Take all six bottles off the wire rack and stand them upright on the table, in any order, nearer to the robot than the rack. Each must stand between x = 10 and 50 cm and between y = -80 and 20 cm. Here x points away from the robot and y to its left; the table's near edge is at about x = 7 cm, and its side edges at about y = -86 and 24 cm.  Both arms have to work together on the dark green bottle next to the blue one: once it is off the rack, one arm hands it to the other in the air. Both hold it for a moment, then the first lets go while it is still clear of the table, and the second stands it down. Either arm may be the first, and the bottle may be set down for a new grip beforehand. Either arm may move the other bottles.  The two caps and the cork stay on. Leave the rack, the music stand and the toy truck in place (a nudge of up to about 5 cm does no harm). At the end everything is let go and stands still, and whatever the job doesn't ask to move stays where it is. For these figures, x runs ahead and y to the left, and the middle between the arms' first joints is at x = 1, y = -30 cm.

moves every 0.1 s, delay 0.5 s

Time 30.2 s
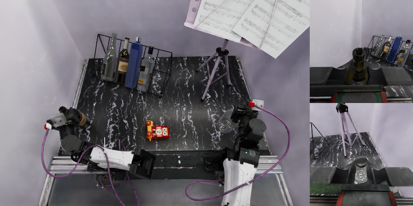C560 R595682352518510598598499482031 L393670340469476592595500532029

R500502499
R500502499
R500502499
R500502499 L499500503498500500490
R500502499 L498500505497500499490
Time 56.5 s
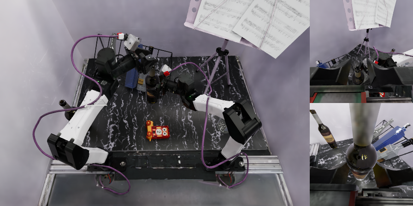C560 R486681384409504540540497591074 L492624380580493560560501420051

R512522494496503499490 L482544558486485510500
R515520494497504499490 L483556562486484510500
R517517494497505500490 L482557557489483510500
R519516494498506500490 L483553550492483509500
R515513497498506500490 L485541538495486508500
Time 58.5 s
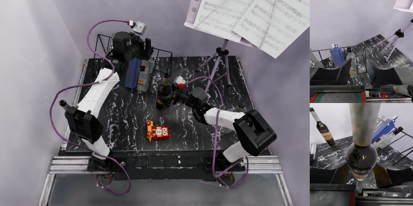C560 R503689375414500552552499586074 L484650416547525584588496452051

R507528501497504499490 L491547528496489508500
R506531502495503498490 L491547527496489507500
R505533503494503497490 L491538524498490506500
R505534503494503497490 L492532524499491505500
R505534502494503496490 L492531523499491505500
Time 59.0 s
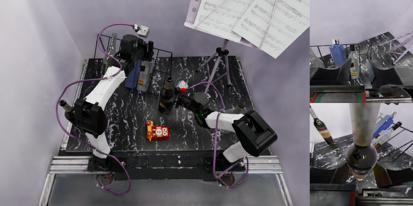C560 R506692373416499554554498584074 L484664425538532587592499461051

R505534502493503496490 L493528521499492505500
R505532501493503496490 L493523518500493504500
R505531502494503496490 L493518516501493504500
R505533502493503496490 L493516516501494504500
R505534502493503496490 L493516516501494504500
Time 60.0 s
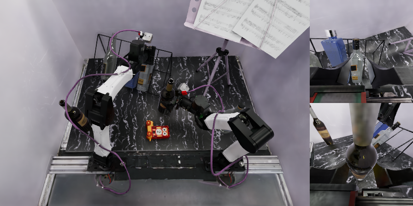C560 R506694373416497554554498584074 L483679433528539588595502469051

R505530502493503496490 L493511509501495503500
R504528501493503496490 L493511509501495503500
R504519501495502497490 L494511509501496503500
R502508501 L495511507500496503500
R501508499 L496509505500498502500
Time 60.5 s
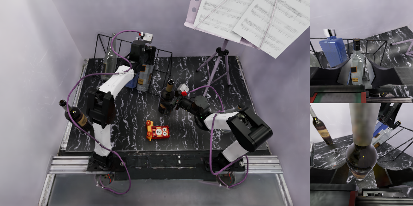C560 R506695373416497554554498584074 L483681434527540588595502470051

R501508499 L497504502
R501508499 L498499501
R501508499
R501508499
R501507499
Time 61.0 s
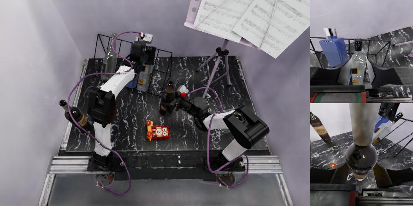C560 R507700374417501556556500583074 L482684436523540589596504473051

R501507499 L499501499
R501507499 L499501498
R500507499 L500501498
R501507499 L500501498
R501507499 L500501498
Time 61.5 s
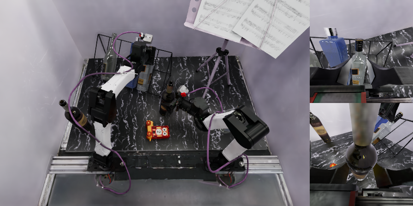C560 R507700374417500556556500583074 L481684437523539589596504474051

R501507499
R500507499 L500502501
R500507499 L501504504
R501507499 L502507512
R500507499 L504510519499499500500
R500506499 L506513526
R500506499 L505515527
R500506499 L503515525
R500506499 L502514523
R501506499 L500511520
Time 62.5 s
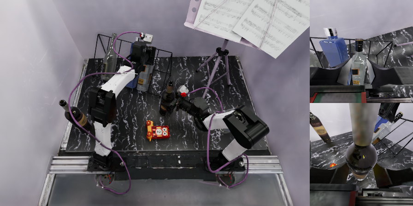C560 R507700374417500556556500583074 L482684438523539589596505474051

R501506499 L498511517
R500506499 L497509512
R500506499 L496507510
R500506499 L496506507
R500506499 L496504505
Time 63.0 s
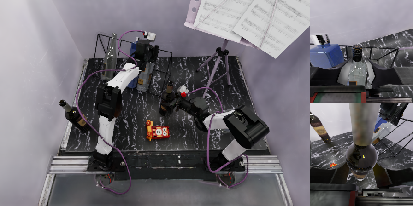C560 R507700374417500556556500583074 L485689447523538590596505474051

R500506499 L495505504
R501506499 L495505504
R501506499498500499514 L495505504498499500460
R501506499498500499512 L496505504498499500460
R500505499498500499512 L497504502499499500460
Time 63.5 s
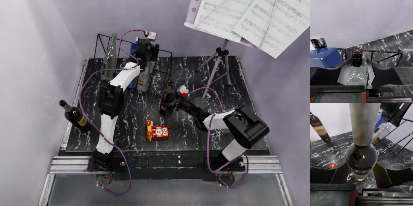C560 R507700374417500556556500583074 L486690450522538590596505474051

R499493502 L500504500499500499473
R497476504507500505500 L500504500499499499473
R496473505508500506500 L500504500499499499473
R496474505508500506500 L500504500
R500474503508500505500 L500500499501500499490
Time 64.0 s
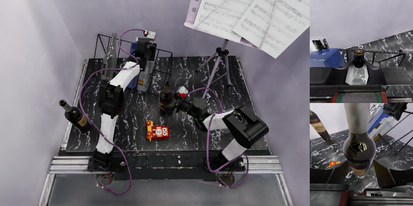C560 R508708372418510556556504582085 L485690450522539589596506474029

R503475500507500505500 L500496499
R513477493505500502500 L498485493503500498490
R521483486502500500500 L496473487504499498490
R527489480498499496500 L493462477503499497490
R528497478494498492500 L489452468501499498490
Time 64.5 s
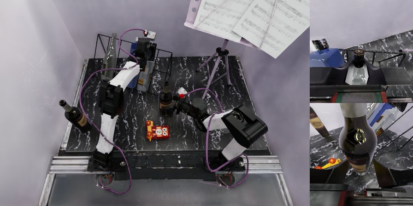C560 R508707372418509556556503582085 L485690450522539589596506474029

R525505477491497489500 L488445462
R526510474488497486500 L487442459504499496490
R527513472485497484500 L487440459509499495490
R523515475485497486500 L488441461514499494490
R517514481487497488500 L490442465517499493490
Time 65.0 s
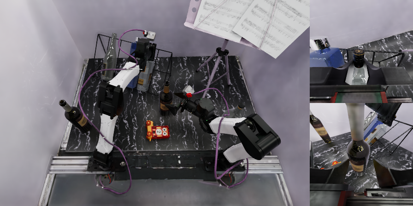C560 R515693370419500559559499581085 L484689448522538590596505474029

R507519487489496491500 L491444468520499493490
R502522491490496492500 L492443468522499492490
R499518494492497494500 L491444465522499492490
R499511496495497496500 L491445463523499492490
R498507497497497497500 L490447460523499492490
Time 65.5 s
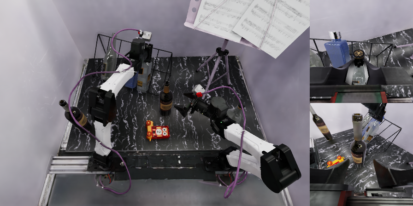C560 R525686363420509559559498580085 L479680436522537590597504475029

R498504498498497498500 L489448458523499493490
R498503499498498498500 L487451454521498493490
R499503499 L487453452520498493490
R500502499 L491456461518499494490
L494456460517498494490
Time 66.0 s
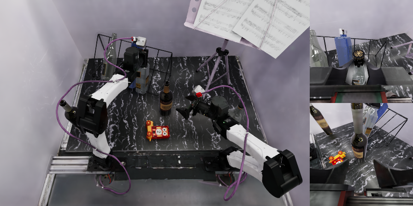C560 R526691361420518557558501582085 L475675423524522595597502475029

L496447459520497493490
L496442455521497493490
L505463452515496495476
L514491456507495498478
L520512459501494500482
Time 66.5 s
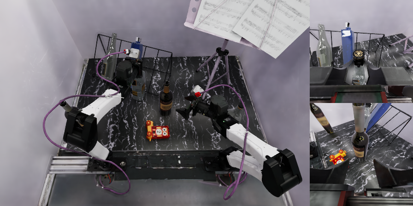C560 R526692361419520555557501582085 L470677410522520596597502477028

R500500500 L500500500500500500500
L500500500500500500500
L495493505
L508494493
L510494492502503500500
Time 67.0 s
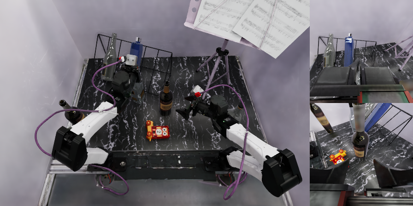C560 R526692361419521555557501582085 L475665394522502598598500478000

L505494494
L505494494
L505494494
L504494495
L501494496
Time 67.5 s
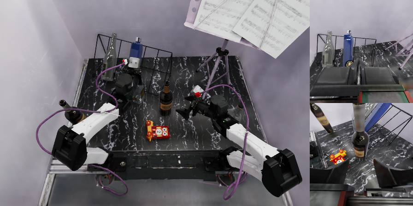C560 R526692361419521555557501582085 L474666396520503598598501480000

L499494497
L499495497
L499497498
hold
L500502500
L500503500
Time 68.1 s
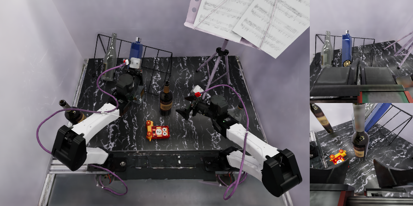C560 R526692361419521555557501582085 L475665395521503598598500479000

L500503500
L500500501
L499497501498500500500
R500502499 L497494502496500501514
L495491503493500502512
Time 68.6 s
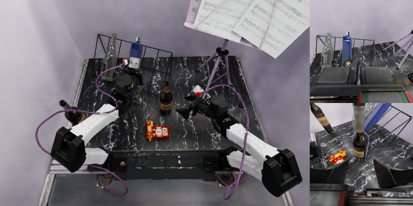C560 R526692361419520555557501582085 L475664394522501598598500478000

L492487505491500502540
L489485506489500501532
L485493508489500501536
L485502507488500502516
L488508506489501501509
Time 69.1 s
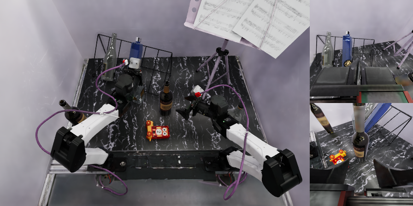C560 R526692361419520555557501582085 L475665394521504598598501478012

L491508506489501501500
L493506507491501500500
L493504508493501499500
L492504507494501498500
L492503507495500498500
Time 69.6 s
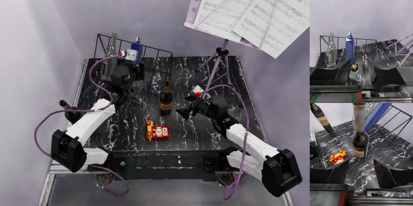C560 R526692361419520555557501582085 L470659396521512597598503479056

L495501506496500498500
L498499506497500498500
L499498505498500498500
L499498505498500498500
L498498505498499498500
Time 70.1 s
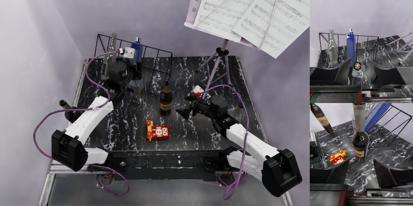C560 R526692361419520555557501582085 L467661397521518596597503478056

L498498505498499498500
L498498505
L499500503
hold
hold
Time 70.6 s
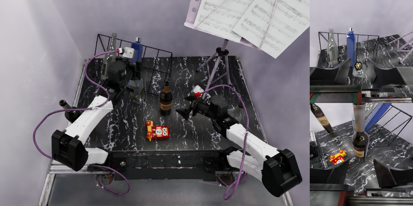C560 R526692361419520555557501582085 L467661397522519596597503477056

hold
hold
hold
L500504500
L500508500
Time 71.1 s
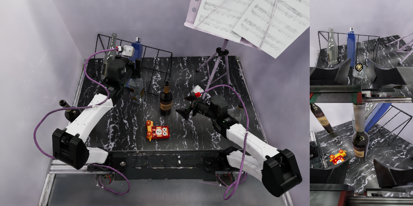C560 R526692361419520555557501582085 L467661398521520596598501478056

L500521499
L500533498
L500546498
L500546497
L501535499503500499500
L502528500504500498500
L502519501504500498500
L502514500504500499500
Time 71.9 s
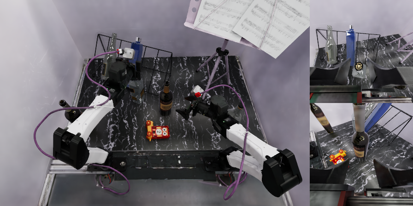C560 R526692361419520555557501582085 L466670398521523595598501478056

L501508500503500499500
L501506499
L501506498
L501508498
L500509497500500500460
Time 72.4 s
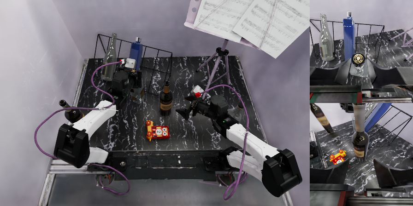C560 R526692361419520555557501582085 L466680398521522595598501478056

L500509497500500501460
L500505498500500500460
L500504498500500501470
L499504499499500501470
L499504498499500501470
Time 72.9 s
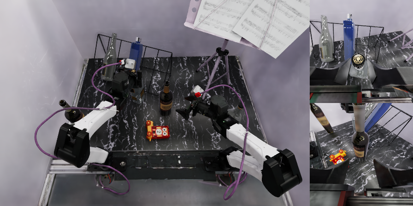C560 R526692361419520555557501582085 L466680398521520596598500478045

L499502499
L499500499
L499494499
L499487499
L499477499
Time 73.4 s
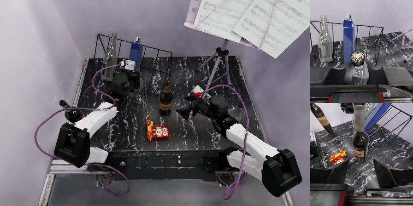C560 R526692361419520555557501582085 L467681398522518596597500478032

L499467499
L505459494
L510451490
L518452482506500498490
L524453476508500497490
L523463476510499496490
L518472482511497494490
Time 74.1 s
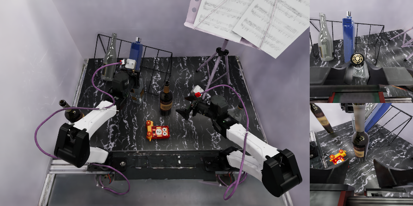C560 R526692361419520555557501582085 L466681397521525594597501478031

L507474491512495493490
L500480497511494493490
L500486500510496494490
L501491501508497495490
L502494500507498496490
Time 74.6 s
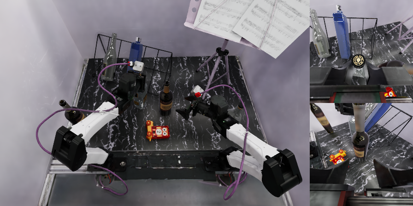C560 R526692361419520555557501582085 L476680388524530592596504473030

L502497500504499497490
L502501499503499497490
L502504498
L502507498
L502507497
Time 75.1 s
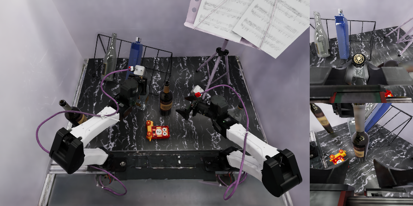C560 R526692361419520555557501582085 L476680387522523595597503477030

L502509497
L502511497
L502511497
L502511497497501502490
L502511497497501502490
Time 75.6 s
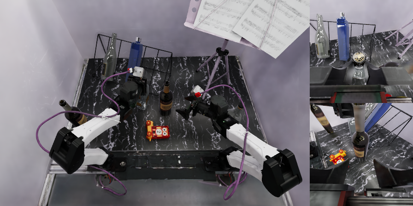C560 R526692361419520555557501582085 L476680388521517596598501478029

L502512497496501502490
L502511497496501502490
L502511497496501502490
L502512497496501502490
L502511497496501502490
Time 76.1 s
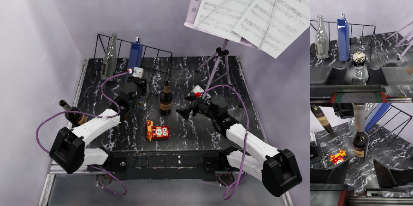C560 R526692361419520555557501582085 L476680388521516596598500479029

L502511497496501502490
L501511497496501502490
L501511498496501502490
L501511498496501502490
L501510498497501502490
L501510498497501502490
